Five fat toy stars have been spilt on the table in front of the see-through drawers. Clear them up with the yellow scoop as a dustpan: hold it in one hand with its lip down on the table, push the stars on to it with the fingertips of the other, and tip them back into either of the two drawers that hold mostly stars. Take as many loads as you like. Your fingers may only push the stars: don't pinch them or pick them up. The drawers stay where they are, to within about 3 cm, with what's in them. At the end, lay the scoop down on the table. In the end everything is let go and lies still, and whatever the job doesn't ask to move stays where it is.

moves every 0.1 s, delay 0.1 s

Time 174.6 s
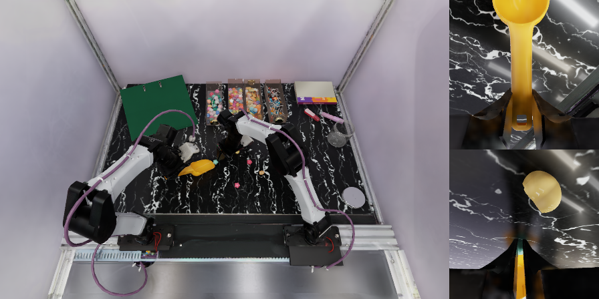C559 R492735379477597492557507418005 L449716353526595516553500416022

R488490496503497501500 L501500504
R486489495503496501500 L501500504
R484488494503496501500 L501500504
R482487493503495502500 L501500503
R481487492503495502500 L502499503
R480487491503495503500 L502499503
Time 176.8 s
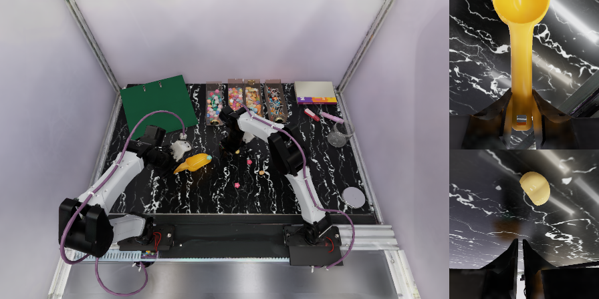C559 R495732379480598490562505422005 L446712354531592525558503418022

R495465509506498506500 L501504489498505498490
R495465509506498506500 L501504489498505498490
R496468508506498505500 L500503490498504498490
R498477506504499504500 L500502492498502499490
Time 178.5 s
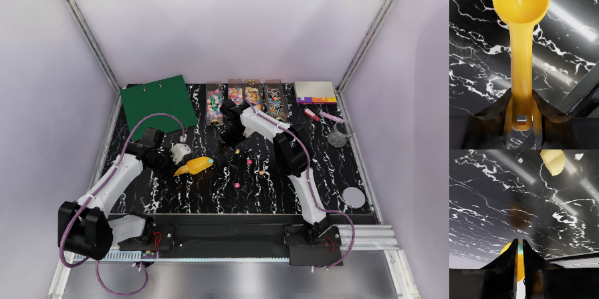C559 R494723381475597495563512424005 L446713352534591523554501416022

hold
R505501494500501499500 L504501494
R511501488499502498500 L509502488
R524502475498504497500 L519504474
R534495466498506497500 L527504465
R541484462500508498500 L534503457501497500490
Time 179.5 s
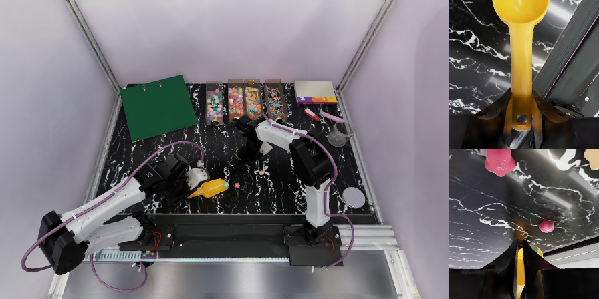C559 R514726359481597486557499418005 L463715327536592517544499410022

R524505482500506498500 L520498488499486506490
R513510493502504499500 L515496502498487508490
R507513499503503500500 L514492511499489508490
R502512503504503501500 L512490512500492506490
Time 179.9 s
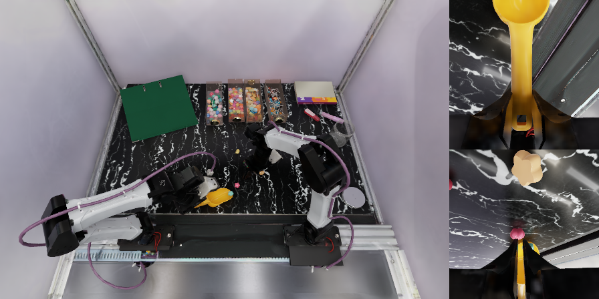C559 R519729354483597484554495416005 L467716322528595514550498413022

R501511504504503501500 L508491509501495504490
R500510503503503500500 L503494507502496503490
R499509500 L502495506502497502490
R499507499 L501496505502498502490
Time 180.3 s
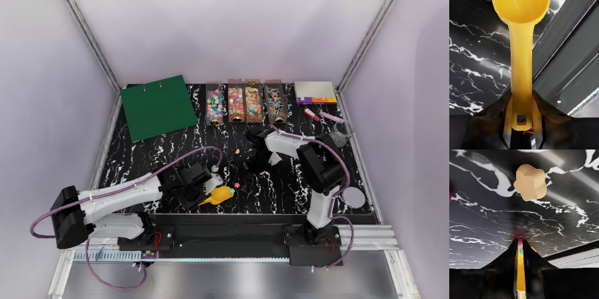C559 R519732354481597487553499415005 L469715323524596513552498415022

R499507497 L501497505502498502490
R497508494499500498500 L501497505502498502490
R494509491498498497500 L501498505502498502490
R491509488498496497500 L501498505502498502490
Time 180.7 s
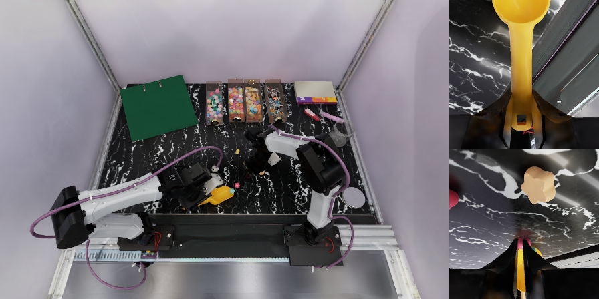C559 R518732355480597488552500415005 L469715323524596513552498415022

R488507487499495498500 L501499505502498502490
R487503490500495499500 L501499505502498502490
R486501492501495499500 L501499505502498502490
R488500494501496499500 L501499505503498501490
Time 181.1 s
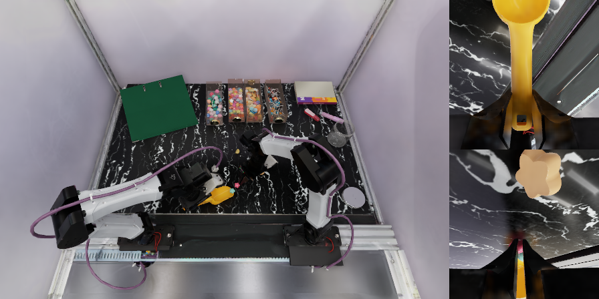C559 R515735351482597485557498418005 L469715323524596513552498415022

R488499496502496499500 L501499505503498501490
R489497498503497500500 L501499505503498501490
R489497499502497500500 L501499505502498501490
R489495499503498500500 L502499504
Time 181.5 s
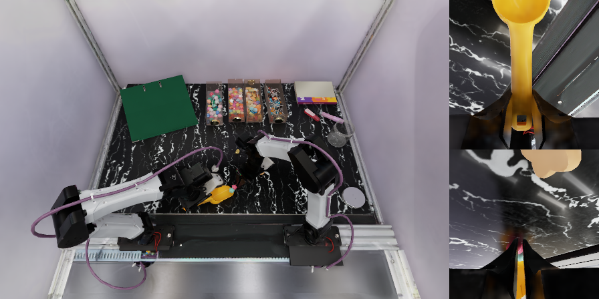C559 R512735349483597484561498421005 L469716324522596514553500415022

R489494499503498501500 L502499503
R489493498503497501500 L502499502
R489492498503497501500 L502499501
R489491499504498501500 L502499500
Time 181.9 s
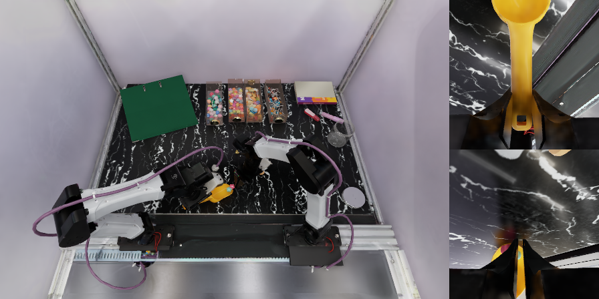C559 R510735347483597484563498422005 L469716324521597516555502416022

R488491499504497501500 L503499500
R488491499504497501500 L503499500
R488490500504498502500 L502499500
R488490500504498502500 L502499500
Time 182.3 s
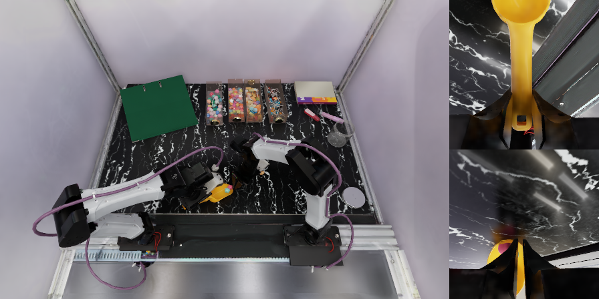C559 R508734346483597484565499424005 L469716325521597516555502416022

R488490500504498502500 L502499500
R487488500504497502500 L502499500
R486486500505497503500 L502499501
R490482503505498503500 L502495501
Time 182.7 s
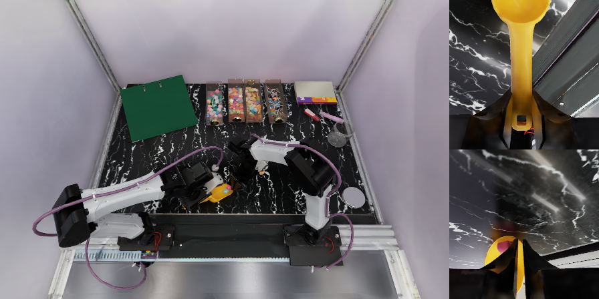C559 R507734345484598485567499426005 L469716325521597516555502416022

R492477504504499503500 L502491501
R501470509504499504500 L501485500
R510463515504499504500 L500480499501501498490
R518466520504499504500 L496485497503501495490
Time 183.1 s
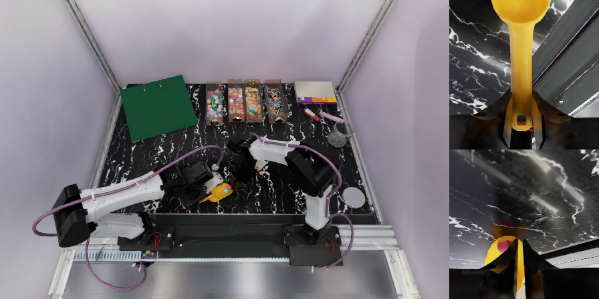C559 R507732345484598485568500426005 L469714325521597516555502416022

R525471522503499503500 L490492493504500493490
R521481514502498502500 L485502490504500494490
R515486506501497501500 L482513488503500496490
R505486501502497501500 L486516491
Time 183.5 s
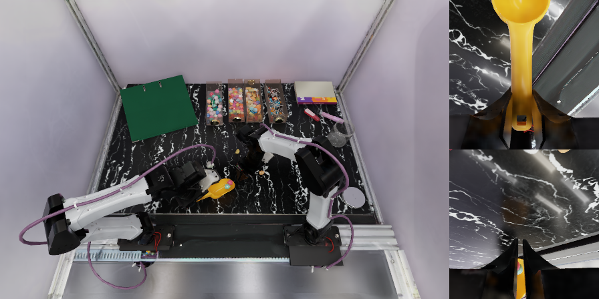C559 R513727352482598487566502425005 L468709324531593521554501416022

R501486500502497502500 L492513495
R499486500503498502500 L497509498
R499486501503498502500 L498508499
R499486501503498502500 L497509498
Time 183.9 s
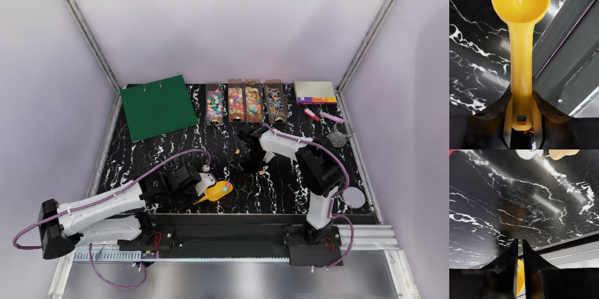C559 R514727352482597486567502426005 L467710323532592522554501416022

R499486501503499502500 L496509498
R498487501503499502500 L496508498
R498491502 L497505499
R499497501 L499502500
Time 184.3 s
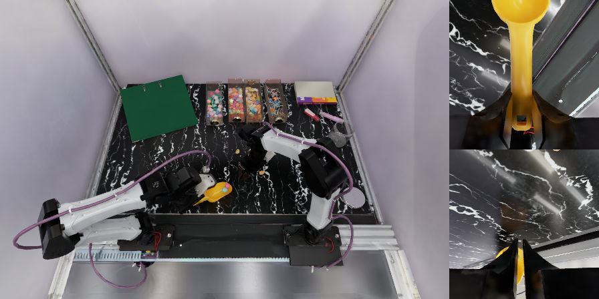C559 R514724352481597489568505427005 L466712322531593521554501416022

hold
R501503499
R501503500
R501503499
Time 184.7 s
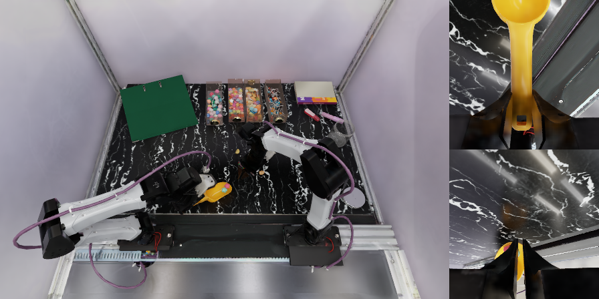C559 R514723352481597489568505427005 L466713322531593521555501416022

R501503499
R501503499
R501502499
R501502499
R501502499
R501502499
R508503503499501499500 L506501503
R515503507498503499500 L513502507
R532504516498506498500 L527502515
R547505523497508498500 L541500522
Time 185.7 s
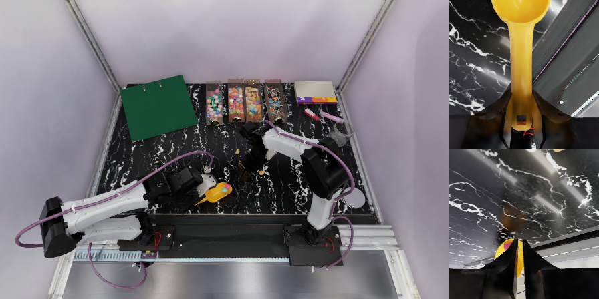C559 R517723354480597490567506426005 L467715323528594520555501416022

R558505528496510497500 L555495529502501496490
R564505527496510497500 L565489535503501493490
R560506524495508497500 L565485535503501492490
R555507522495506497500 L561485533502501494490
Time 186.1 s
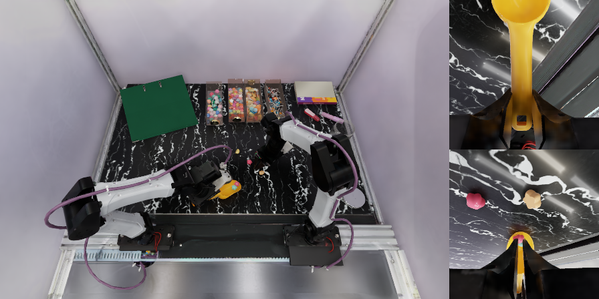C559 R535723365480597490555503416005 L481717331525595518554502416022

R539510517496503497500 L547487526500501498490
R526513512498501498500 L535488520499501501490
R513517505 L522488513497501503490
R506520503 L511489508495501506490
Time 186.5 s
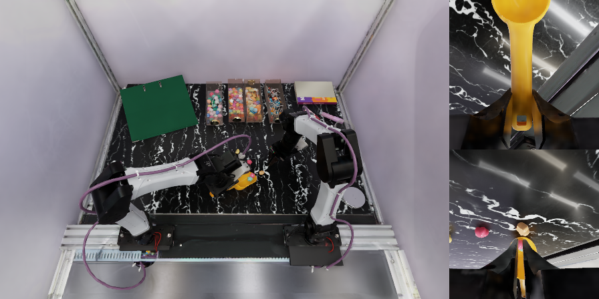C559 R545726369480597488551500414005 L494716337526595519554502416022

R502522501 L503491504495501506490
R501523500 L499494500495501506490
R500521497 L496495498496501504490
R498518496 L496494499497501502490
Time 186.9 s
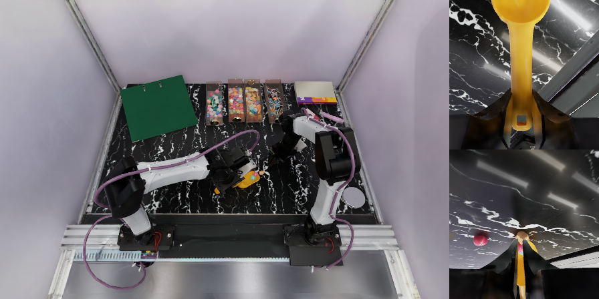C559 R545730369480597488552500414005 L496716339520597516554502416022

R498514496 L498494499
R498512496 L498494499
R495512494498499498500 L498495499
R491513491497497498500 L498495499
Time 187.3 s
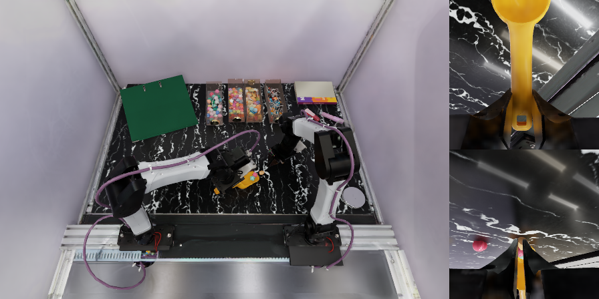C559 R545731369480597488552501414005 L496716339520597516554502416022

R488513488497496498500 L498496500
R487512487497495498500 L498496499
R487510488498495498500 L498496499
R488509488498495498500 L498497499
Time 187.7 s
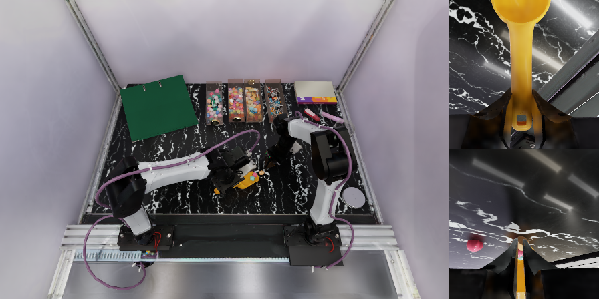C559 R541732367481597487556500417005 L496716339520597516554502416022

R490509489498496498500 L498497499
R491509489498497498500 L498497499
R493509490498497498500 L498497499
R494508490498498498500 L498498499
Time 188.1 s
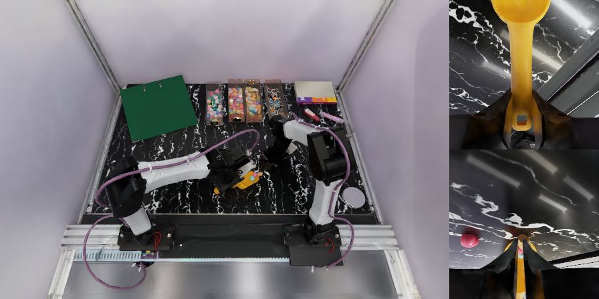C559 R538733365482597486560500420005 L496716338520597515554501416022

R494506491499498498500
R494504491499498499500
R493502491500498499500 L501500501
R492501490500497499500 L501501501
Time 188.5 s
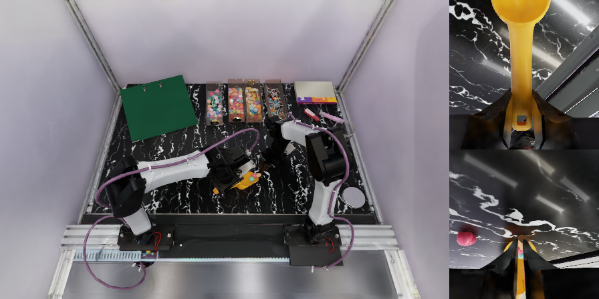C559 R536733364482597485562499422005 L496715338520597513554501416022

R491500489500497499500 L502501501
R490500489500496500500 L502501501
R489499488500496501500 L502501502
R490497491 L502501502
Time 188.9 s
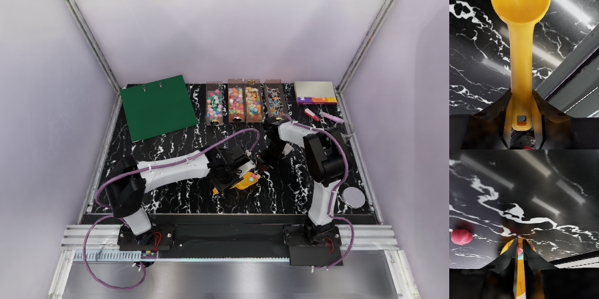C559 R535733363484598485565499424005 L495715338519597513554501416022

R491497492501498501500 L502501502
R490495492502497501500 L502501501
R490493492502497501500 L502501501
R490492493503497502500
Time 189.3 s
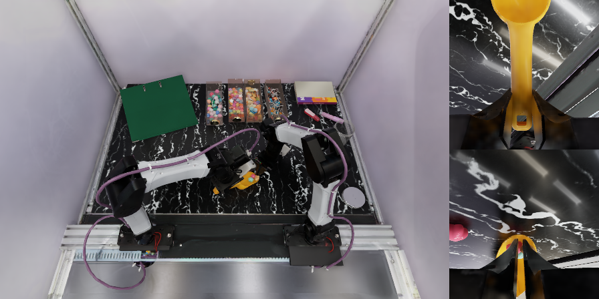C559 R533733361485598484568499427005 L496716338520597513554501416022

R494487496503499502500 L501496500
R498484498 L500493500
R509479504 L499486499
R518474510 L498480499501500499490
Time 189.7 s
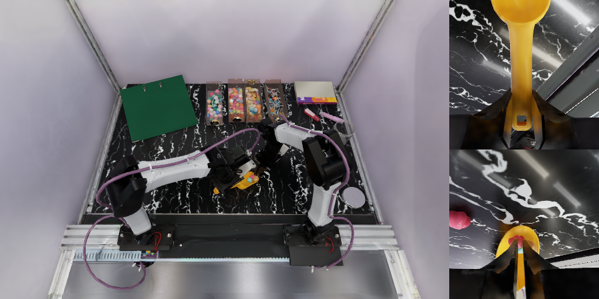C559 R531730360484598486569501428005 L496715338520597513554501416022

R524476515 L493483496503500496490
R529479521 L487488492504500494490
R522485515 L483494490505500493490
R514490508 L485499491505500492490
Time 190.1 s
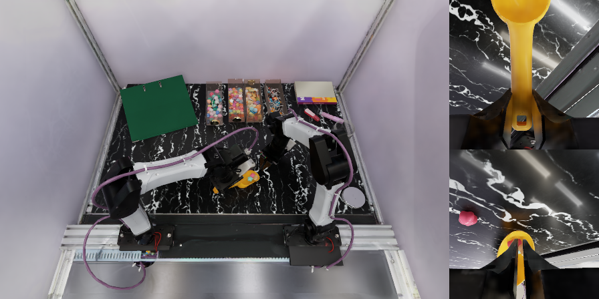C559 R539726366483598487568502426005 L494713337523596515554500416022

R506494503 L494500496505500494490
R502495502 L499500499504500496490
R501495503 L502497500503500497490
R501496503 L500497501502499498490
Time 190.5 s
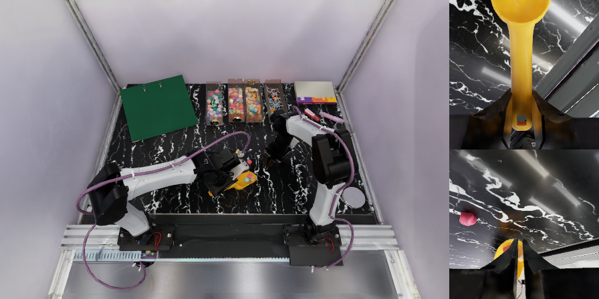C559 R540725365483598486569502428005 L492714336527595517554500416022

R500496504 L498498500
R500496504 L498498499
R501497503 L498498499
R501498501 L498497500
